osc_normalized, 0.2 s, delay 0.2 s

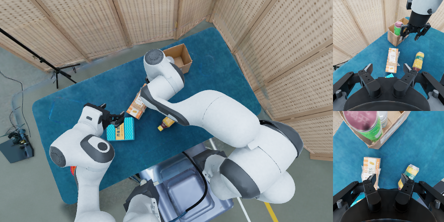R 533 -143 210, -3 -2 -100, -75 -66 3, 68. L 499 103 326, 42 -48 -77, -76 -65 0, 85. Camera 251 -37 1101, 17 -9 -98, -45 -89 0

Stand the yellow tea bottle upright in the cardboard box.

[-0.118, 0.059, -0.082, 0.005, 0.000, -0.081, -0.59, 0.002, 0.000, 0.002, 0.000, 0.000, 0.000, -1.00]
